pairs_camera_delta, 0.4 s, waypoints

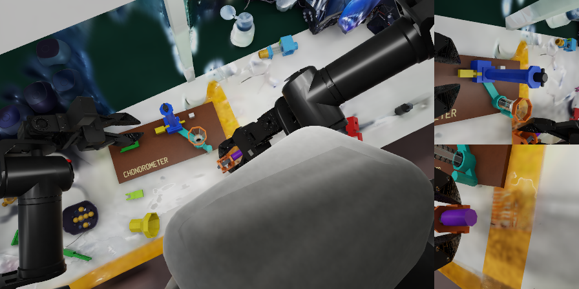R 27 54 819, -42 45 79, 55 82 -16, 40. L -216 -44 784, 66 -9 75, 35 91 -20, 27. Camera 873, 0 -20 -98

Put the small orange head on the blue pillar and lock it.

R: position x=-63 y=-98 z=-117 rotation rx=+0.6 ry=+3.3 rz=+4.9 grip=-40 | L: position x=+0 y=+0 z=+0 grip=+1
